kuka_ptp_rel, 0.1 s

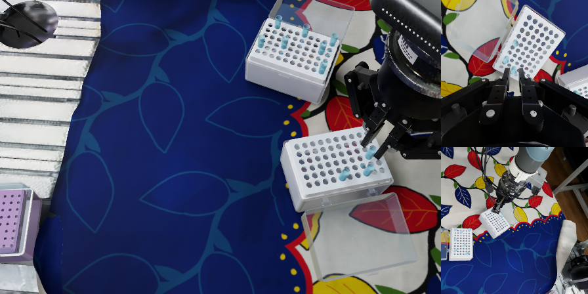R joints -16 -82 99 -106 -90 -60, 538 -38 98, 0 0 -100, 72 -69 0, 17. Camera 706 218 564, 3 -45 -89, -100 -7 0

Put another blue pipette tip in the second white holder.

PTP_REL {A1 0.00, A2 0.24, A3 0.44, A4 -0.67, A5 0.00, A6 0.00}
GRIP(16.7)
